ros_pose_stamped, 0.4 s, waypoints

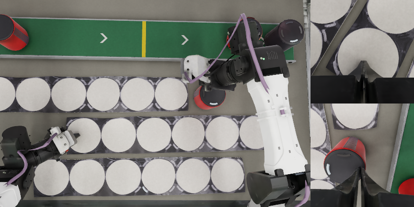R 442 -199 125, -1 41 -91, 100 -1 -1, 5. L 284 207 21, 43 -72 -55, -86 -51 0, 0. Camera 303 -12 878, 10 -3 -99, 1 -100 3
right_pose: {position: {x: 0.4418, y: -0.1988, z: 0.1249}, orientation: {x: -0.695, y: -0.687, z: -0.145, w: 0.154}}
right_gripper: {position: 0.0047}
left_pose: {position: {x: 0.2838, y: 0.2068, z: 0.0207}, orientation: {x: 0.765, y: -0.435, z: 0.414, w: 0.234}}
left_gripper: {position: 0.0000}

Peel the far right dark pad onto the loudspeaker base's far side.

right_pose: {position: {x: 0.4430, y: -0.1992, z: 0.1168}, orientation: {x: -0.694, y: -0.689, z: -0.151, w: 0.147}}
right_gripper: {position: 0.0000}
left_pose: {position: {x: 0.2818, y: 0.2098, z: 0.0130}, orientation: {x: 0.776, y: -0.429, z: 0.402, w: 0.229}}
